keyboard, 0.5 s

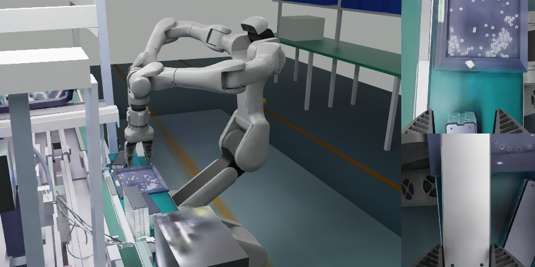R -295 775 2003, -1 100 -1, -96 -1 -27, 49. L -235 691 1564, -7 98 18, 93 -1 37, 65. Base. Camera 870, 0 34 94, 100 0 0

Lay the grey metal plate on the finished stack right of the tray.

R> a11 f17 w37 e12 x44 L> a7 f5 s69 k6 l2
